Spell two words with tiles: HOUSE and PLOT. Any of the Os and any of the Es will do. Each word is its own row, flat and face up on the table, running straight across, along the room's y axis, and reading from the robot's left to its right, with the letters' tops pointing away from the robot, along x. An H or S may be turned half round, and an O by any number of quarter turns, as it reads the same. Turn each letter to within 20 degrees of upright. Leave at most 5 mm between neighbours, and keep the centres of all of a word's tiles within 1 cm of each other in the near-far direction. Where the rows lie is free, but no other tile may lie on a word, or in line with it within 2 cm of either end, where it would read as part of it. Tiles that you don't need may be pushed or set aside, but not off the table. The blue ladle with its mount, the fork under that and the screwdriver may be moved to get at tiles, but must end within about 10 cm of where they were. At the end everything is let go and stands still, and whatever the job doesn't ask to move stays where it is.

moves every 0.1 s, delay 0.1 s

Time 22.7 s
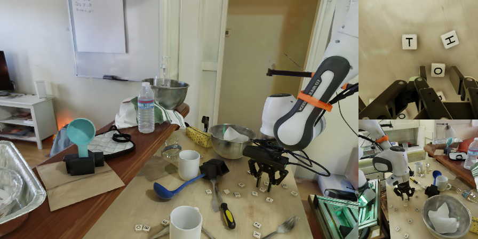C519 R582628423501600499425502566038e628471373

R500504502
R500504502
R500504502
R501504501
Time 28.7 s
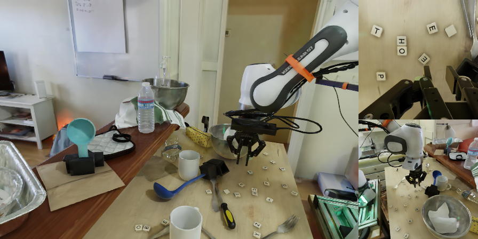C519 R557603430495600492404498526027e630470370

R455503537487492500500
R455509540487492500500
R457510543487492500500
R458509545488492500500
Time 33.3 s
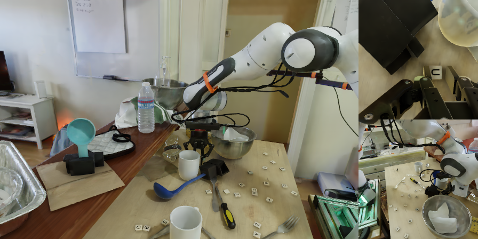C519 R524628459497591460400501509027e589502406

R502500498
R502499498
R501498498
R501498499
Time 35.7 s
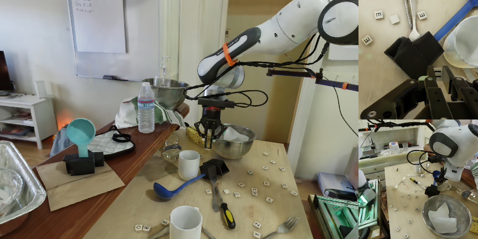C519 R536601447491590458401497515017e606483392

R574499457502509496490
R575510469503508497490
R574521478503508497490
R566536482503506498490
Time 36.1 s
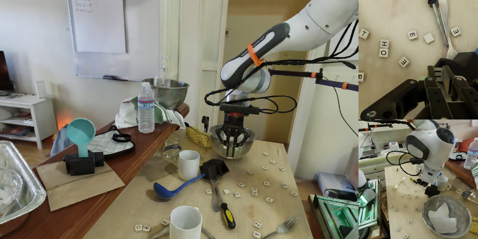C519 R556605436489590459403499524017e617475384

R560548485502505498490
R547551485502503499490
R534549486
R519538491501502500490
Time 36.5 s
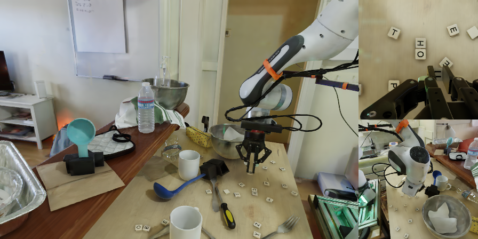C519 R573619429488591460404500528017e621474383

R509529496
R502519502
R497513506
R494508506
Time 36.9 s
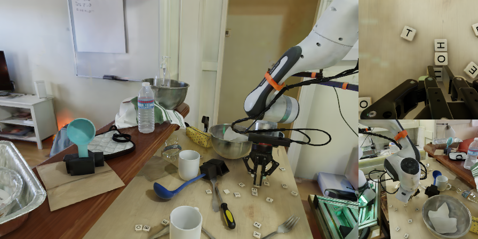C519 R577626426488591461405500530017e619474384

R492506504
R492504502
R491504502
R492503503
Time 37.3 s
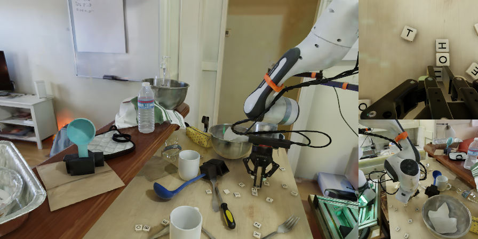C519 R577627425487591460405500530017e619475385

R492502504
R493502505
R493502506
R493502506
R493502506
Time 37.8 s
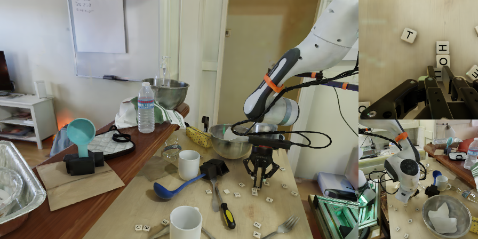C519 R576627425488591461405500530017e618475385

R493502506
R495501506
R496501506
R498501505
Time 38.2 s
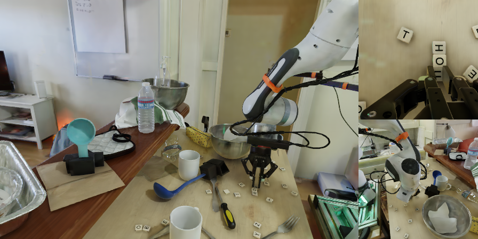C519 R575628425488591461404499529017e618475385

R499501503
hold
hold
hold
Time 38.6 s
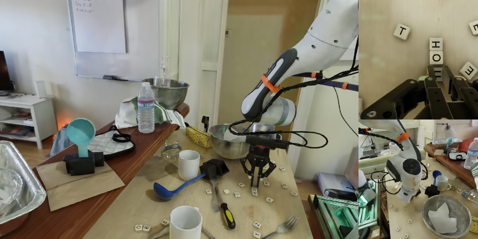C519 R574628426488591462404499529017e617475385

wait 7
R501500496
R501500494
R501500494
R501500495
R501500495500500499521
R501499495500499499521
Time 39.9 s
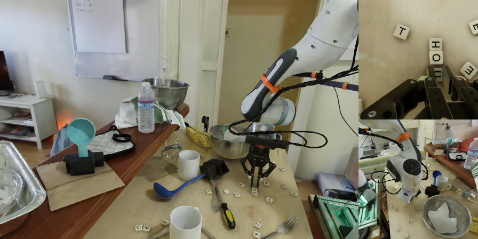C519 R574628426488591461405500530017e617475386

R501499495500499500520
R501498497500499500511
R502491502
R502485505
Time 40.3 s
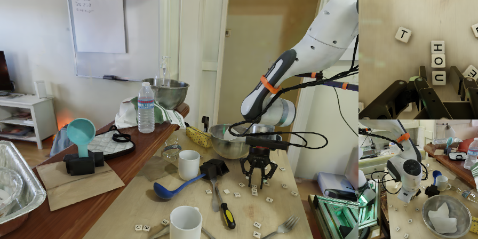C519 R575628425488591460404501529038e617475386

R512480505500504501500
R522476505499508501500
R536478502498513502500
R545481497497516503500
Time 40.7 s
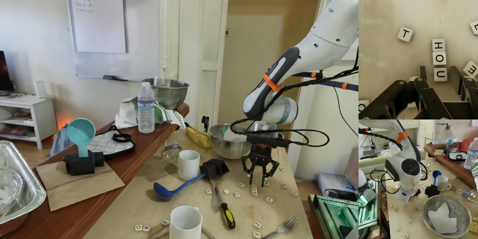C519 R578626426486591460407501536038e621474384

R549485491496518503500
R548487488496518504500
R545489487496519504500
R542489487497519505500
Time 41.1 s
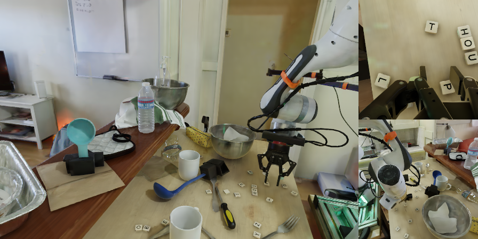C519 R593624424478589459415502552038e629472381

R538493486497519505500
R535496486498518506500
R528499486499516506500
R521501488500513506500
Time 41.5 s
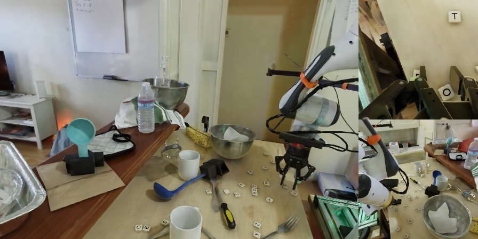C519 R606625420469586460426504567038e635471379

R511502493501509505500
R504503497503505504500
R499503500504502504500
R498504501504501503500
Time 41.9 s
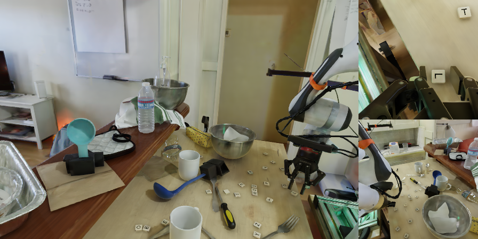C519 R608626417464585461431504573038e637471378

R498504502504500503500
R499504503503499502500
R500503503503499502500
R500503504503499501500
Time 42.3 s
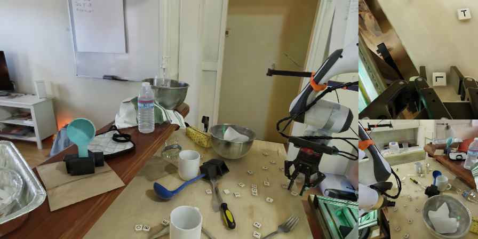C519 R608627416462584462432503573038e637471378

R500502504503499501500
R500502505503499501500
R501502504503499501500
R501502502
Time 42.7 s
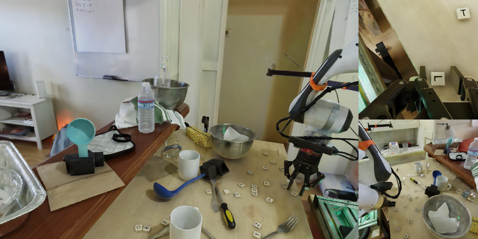C519 R608627417462585463432501573038e637471378

hold
hold
hold
hold
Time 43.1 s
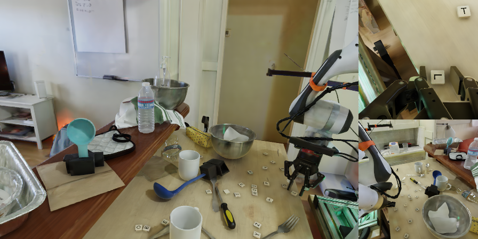C519 R608628417462585464431500573038e637471379

hold
R500499500500500500469
R500499500500500500469
R500499500500500500473
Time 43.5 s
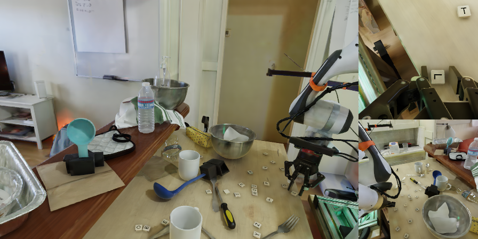C519 R608628417462585464431500573024e637471379

R500499500500500500483
R502494503500500500490
R505489505500500500490
R499483511500496500490
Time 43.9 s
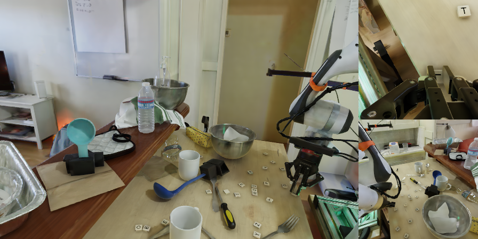C519 R608628417462585464431500573017e637471378

R493478516500492500490
R481479522499487500490
R473483525498483499490
R468489527498480498490
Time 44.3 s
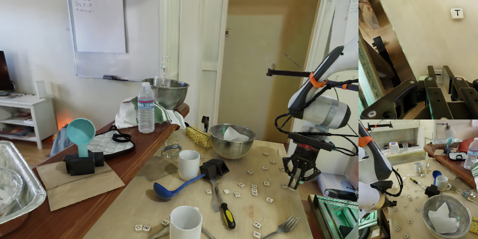C519 R605623423463585462424496565017e636471378

R469496528497477497490
R473503530496476496490
R476508532496475496490
R481514530496476496490
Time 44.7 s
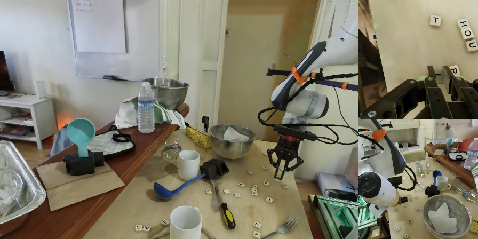C519 R595621431472586457413496548017e629473384

R484517526496478496490
R490517517496483497490
R495516510497488497490
R499512504497492497490
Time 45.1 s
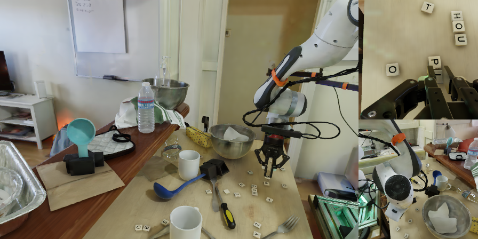C519 R590625437481586452406498533017e620477391

R501508501497495498490
R500505499497496498490
R499503497497497499490
R498502495498497499490
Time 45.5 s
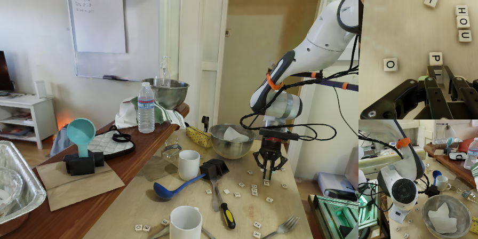C519 R590627437483586451405499531017e617479394

R498501495498498499490
R498500495498498499490
R499500496498498499490
R499500496
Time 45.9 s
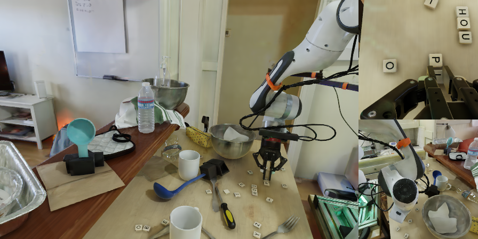C519 R589627436483586451405499530017e617479394

R499500496
R499500496
R500500497
R502500498
R503500500
R502499502
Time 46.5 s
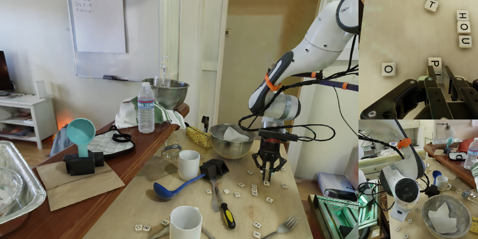C519 R589628435484585450404499529017e616479394

R501499502
R500499502
hold
hold
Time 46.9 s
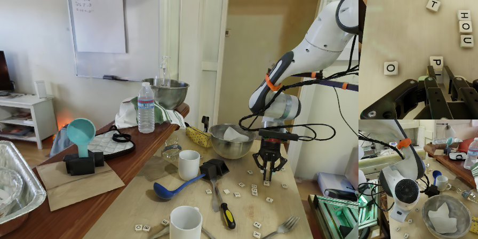C519 R590627435484585449404499529017e617479394

hold
hold
hold
hold
hold
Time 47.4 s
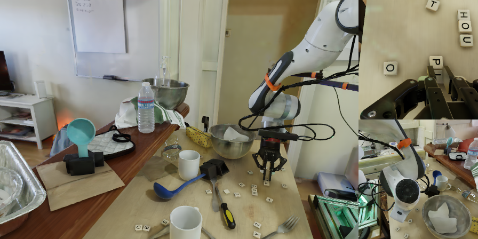C519 R589627435485585449404500529017e616479394

R500500500500500500521
R500500500500500500521
R500500500500500500520
R500500500500500500511
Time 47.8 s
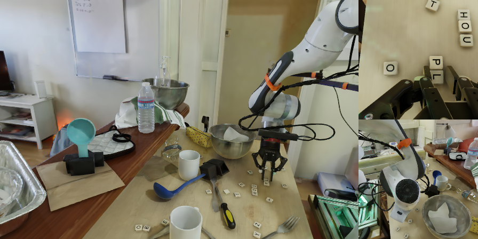C519 R589627435485585449404500529037e616479394

R501494503
R502489507
R508485507504500499500
R513482505507500499500
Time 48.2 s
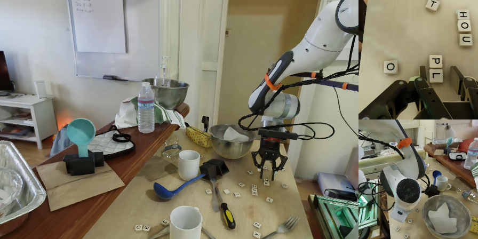C519 R590626437486585449404501528038e617478394

R518483498512499498500
R522486492516499498500
R523489484518499498500
R522492478518499499500
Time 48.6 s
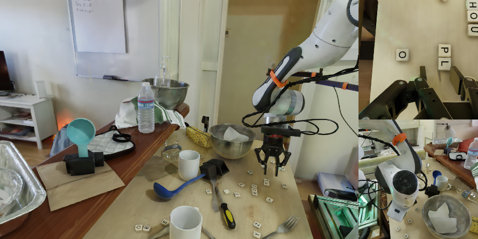C519 R596624439492591459404504526038e623475388

R521493476519499499500
R520495476519499500500
R516499477517499501500
R512503478514499502500
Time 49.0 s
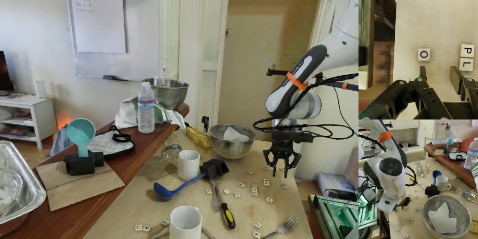C519 R603624435498597475403504525038e631472380

R507508481510499503500
R504511485507500503500
R501510489504500503500
R499508492503500502500
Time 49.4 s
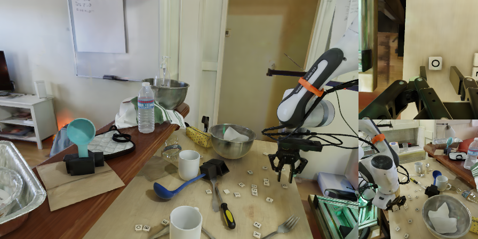C519 R606627431498598481403502525038e634471376

R498506494502500502500
R497506495
R497505495
R497505495
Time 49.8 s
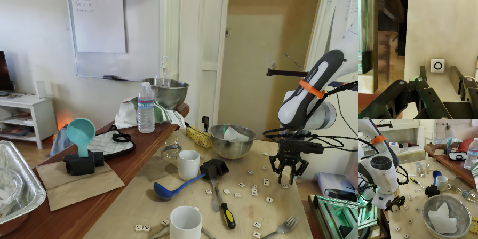C519 R606627431498598482403502524038e634471376

R497504495
R497503496502500503500
R498503496
R499502497
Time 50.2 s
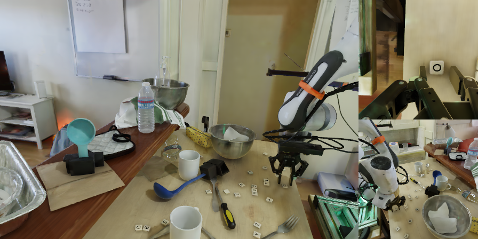C519 R605628430497599483403501525038e634471377

hold
hold
hold
hold
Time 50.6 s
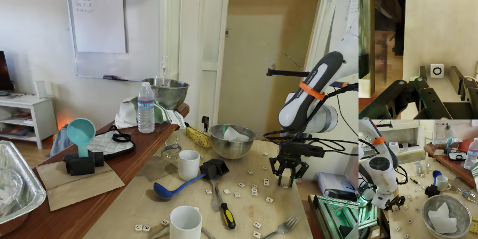C519 R605629430496599483403500525038e634471377

hold
hold
hold
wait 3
R499498500500500500469
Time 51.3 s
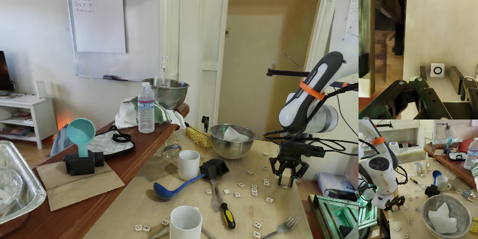C519 R605629430496599483403500524038e634471377

R500499500500500500469
R500499500500500500473
R500499500500500500483
R500492501499500500489
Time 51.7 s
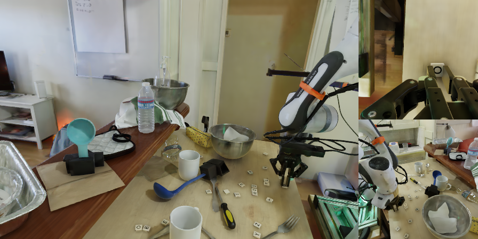C519 R605628430495599484403499524017e634471376

R500485502499500499489
R490480515499502499489
R480478529499503499490
R470486541499505498490
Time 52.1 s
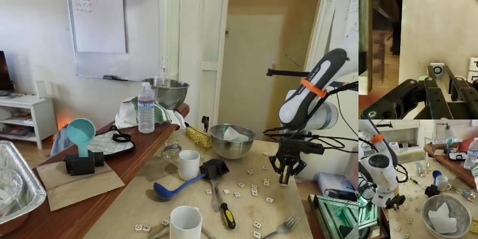C519 R602624433493599484403497524017e635470375

R463497545499506497490
R469512532498505496490
R479526519497503495490
R490529508497502495490
